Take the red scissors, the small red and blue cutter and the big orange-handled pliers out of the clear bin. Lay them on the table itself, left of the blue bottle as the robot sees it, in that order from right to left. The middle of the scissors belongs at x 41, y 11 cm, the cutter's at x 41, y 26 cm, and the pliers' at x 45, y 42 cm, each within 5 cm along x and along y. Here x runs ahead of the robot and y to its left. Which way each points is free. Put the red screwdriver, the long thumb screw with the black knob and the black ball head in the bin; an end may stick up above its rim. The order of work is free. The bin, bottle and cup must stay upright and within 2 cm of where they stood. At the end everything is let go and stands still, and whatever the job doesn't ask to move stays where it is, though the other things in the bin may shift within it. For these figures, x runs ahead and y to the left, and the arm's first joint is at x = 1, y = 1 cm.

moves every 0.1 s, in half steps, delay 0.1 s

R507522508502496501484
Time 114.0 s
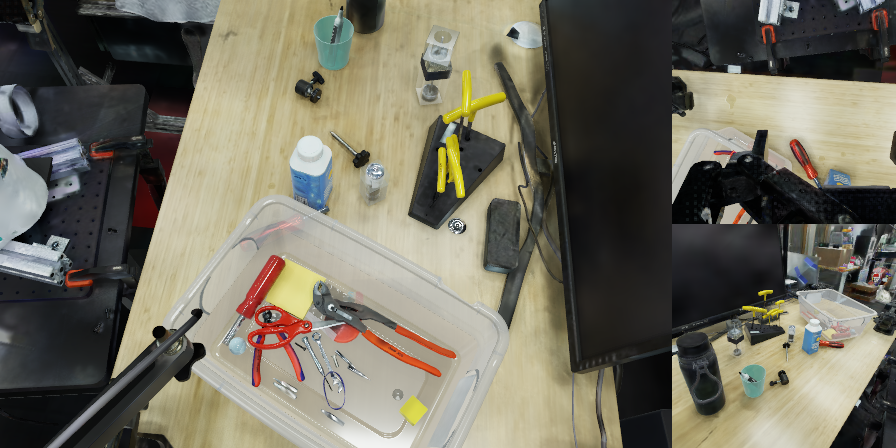C563 R426604362487598484507517598088e316542361

R515542513502494501484
R539574538506482502487
R558600563508472503500
R575618587510464503500
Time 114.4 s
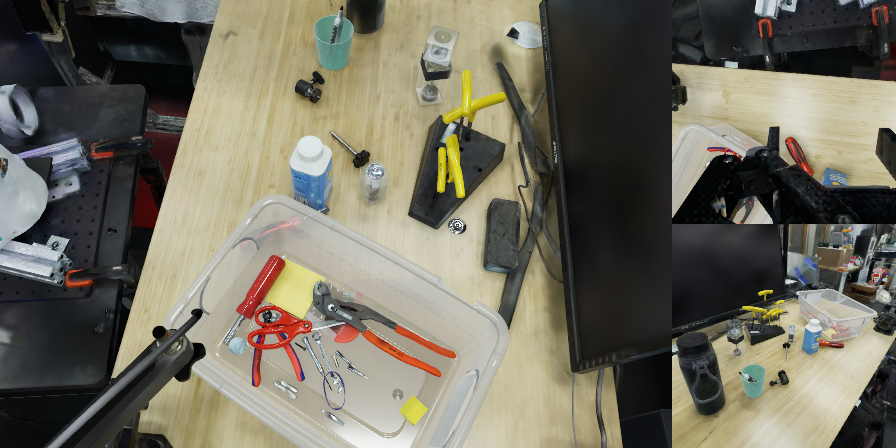C563 R429609364488598485503516599072e319541360

R583626600512458504500
R590628608514454505500
R591628609514452505500
R595626611514450505500
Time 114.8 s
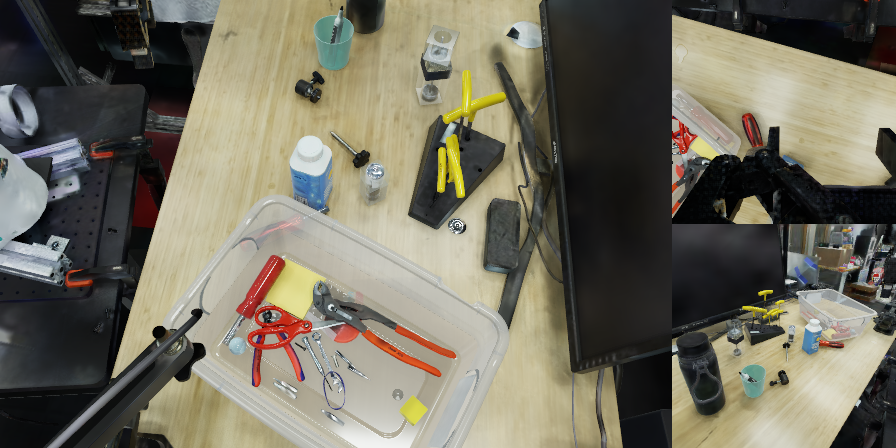C563 R442627378491599487483511598072e333533359

R597624611512450504500
R601620613512450504500
R605618614513450502500
R608620614513448502500
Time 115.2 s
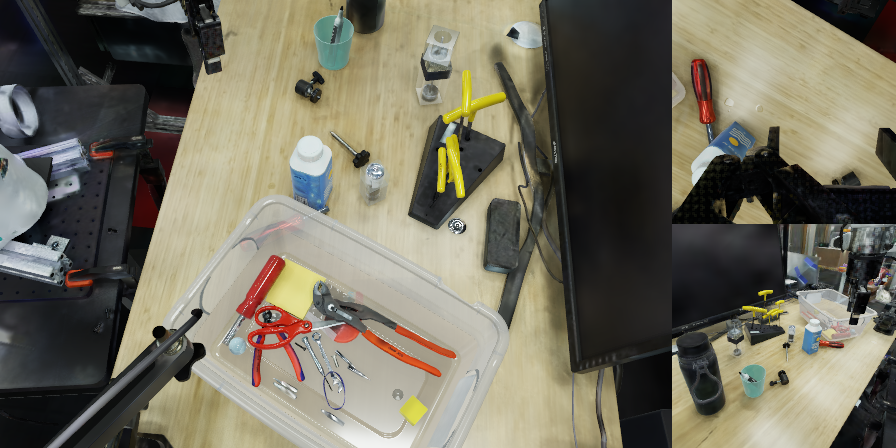C563 R455645393495599491459506591072e357528363

R609622612512448501500
R610624610510448500500
R612626607510448497500
R607626598508450496500
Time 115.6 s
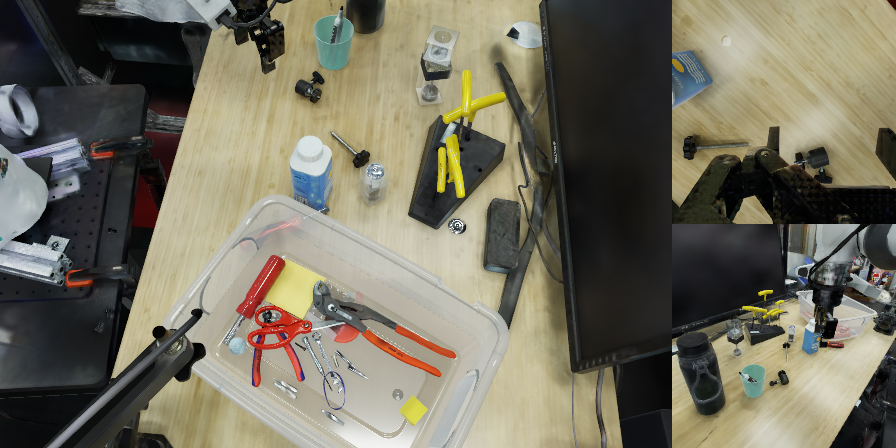C563 R470663408497600496438501578072e382531369

R601626592508454496500
R581616572505464496500
R564604554504472498500
R542568533501482498500
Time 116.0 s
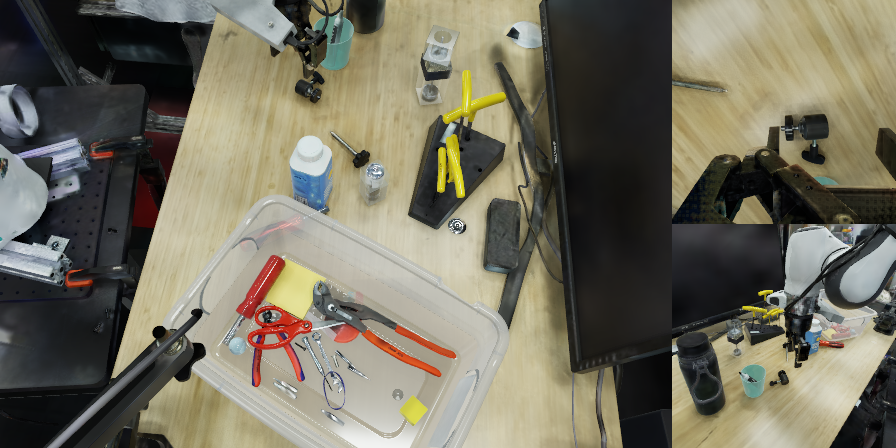C563 R482681420499600500423500564072e403540376

R527536520500490497500
R517508510500494497500
R511494505500494497500
R508490503
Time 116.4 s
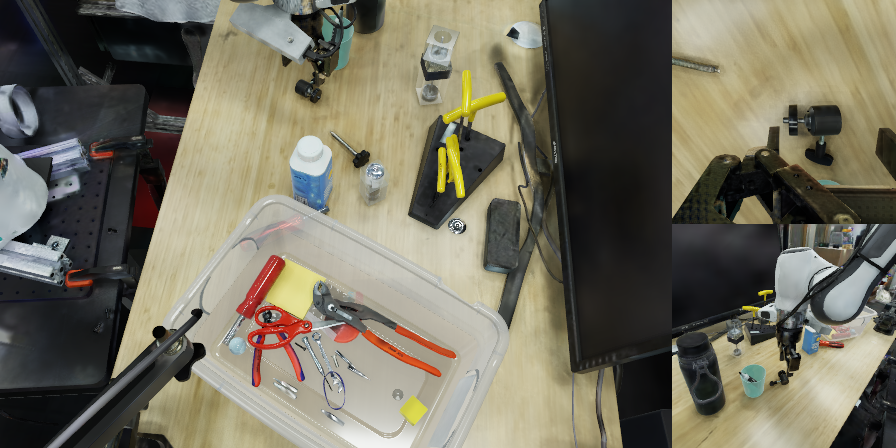C563 R486688423499600501421499561072e411545378

R504492501
R500496500
R498496499
R500498497
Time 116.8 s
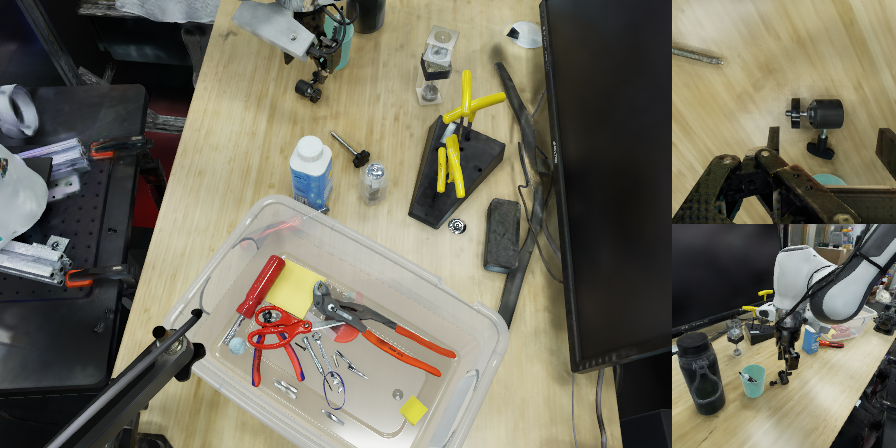C563 R487688424500600501420500559072e411545378

R498498496
R498498496
R498498496
R498498496
R498498496
R500498497
R498498499
R498498499
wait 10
R501526498
R505554496500504500500
R507574498
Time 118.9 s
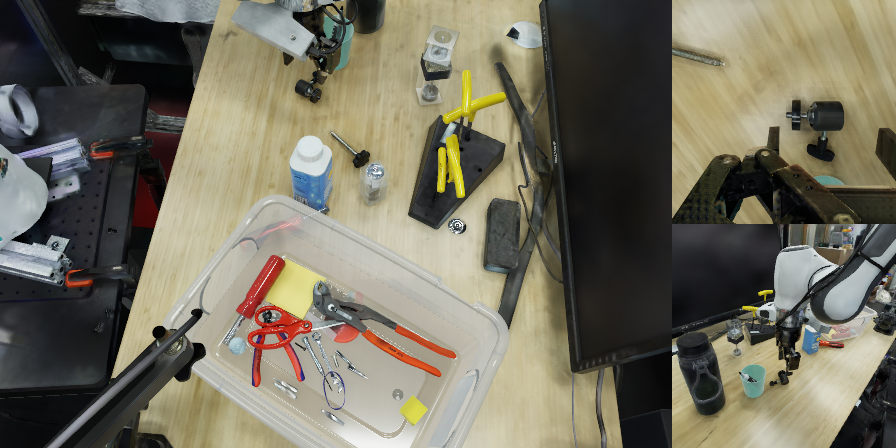C563 R486688423500600500419500559072e411545378

R511590505
R513584509
R515572513
R518552516502504497500
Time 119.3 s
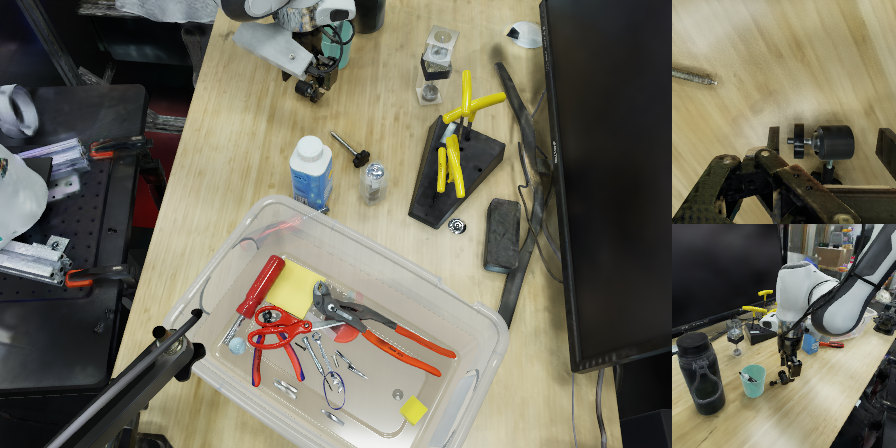C563 R485697421499600499419500559072e415549380

R521536518502506497500
R521526518502506497500
R520520517502506497500
R519518514502506497500
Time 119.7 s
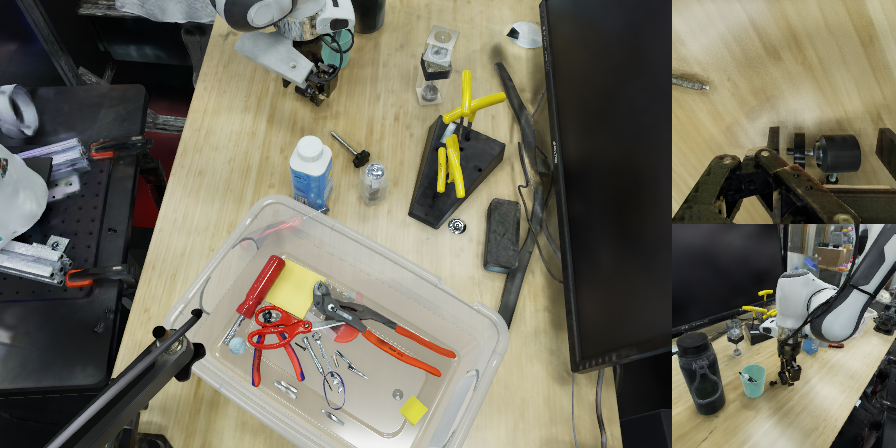C563 R485700422499600499419499558072e417551381

R519518514502506497500
R519518514502506497500
R517518515502506497500
R515518513
R510516510
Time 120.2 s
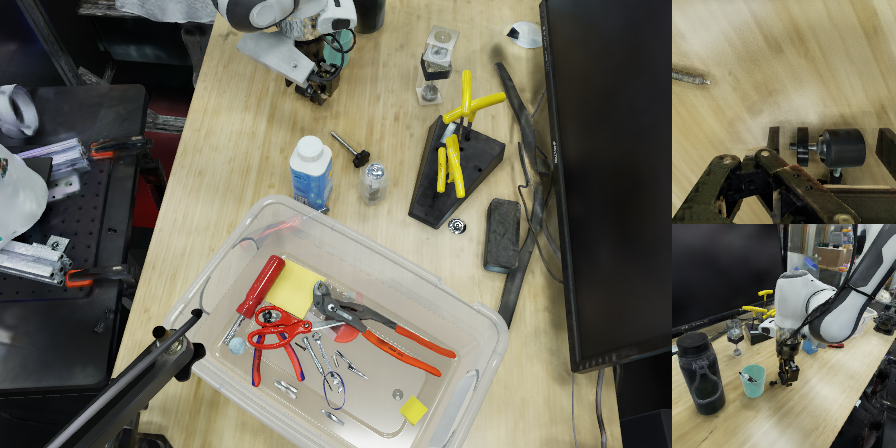C563 R486701423500600500420500560072e418552381

R506510505
R503502502
hold
R500494497
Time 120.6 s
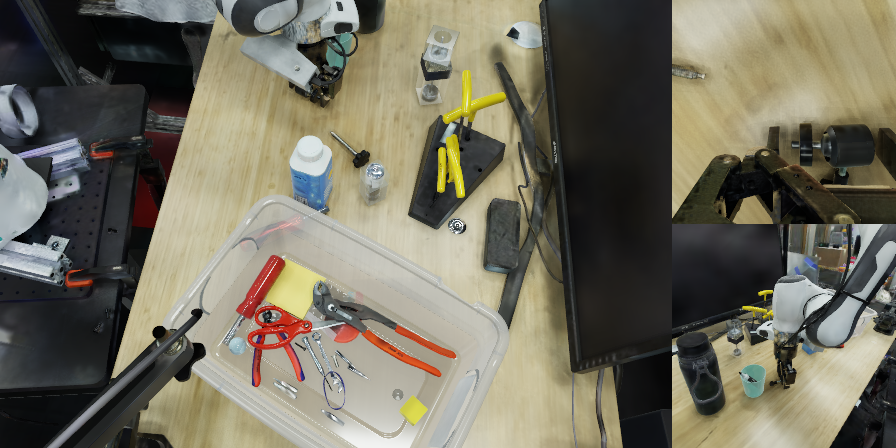C563 R488703424500600500421500561072e419554382

R497494498
R497496498
R497496498
R497496498
R495496496
R497496498
R495496496
R495496496
R495496496
R495496496
R495496496
R497496498
hold
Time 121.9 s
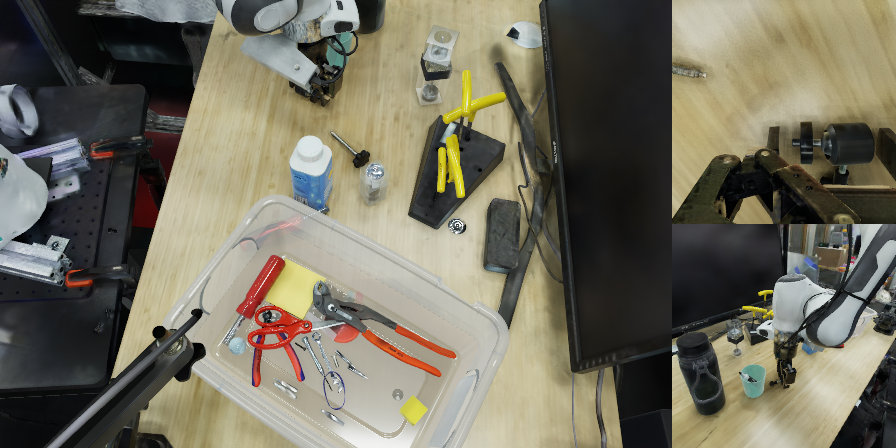C563 R488703424500600500420500561072e419554382

hold
hold
hold
hold
R500502500500500500460
